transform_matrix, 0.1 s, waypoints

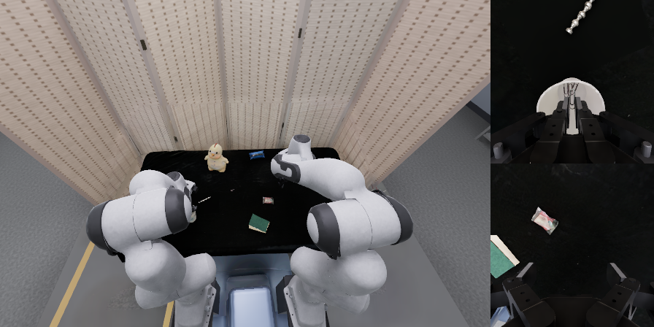R 479 -212 210, 0 0 -100, 53 -85 0, 85. L 374 332 84, 0 -1 -100, -34 -94 1, 7. Camera -120 33 1109, 63 -1 -78, -1 -100 1
right matrix: 0.845 0.534 -0.001 0.479 0.534 -0.845 0.000 -0.212 -0.001 -0.001 -1.000 0.210; gripper: 0.085
left matrix: 0.939 -0.343 -0.001 0.374 -0.343 -0.939 -0.012 0.332 0.003 0.011 -1.000 0.084; gripper: 0.007

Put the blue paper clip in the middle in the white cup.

right matrix: 0.848 0.530 -0.003 0.479 0.530 -0.848 0.010 -0.212 0.003 -0.011 -1.000 0.210
left matrix: 0.939 -0.345 -0.005 0.377 -0.345 -0.939 -0.001 0.334 -0.005 0.003 -1.000 0.082; gripper: 0.014
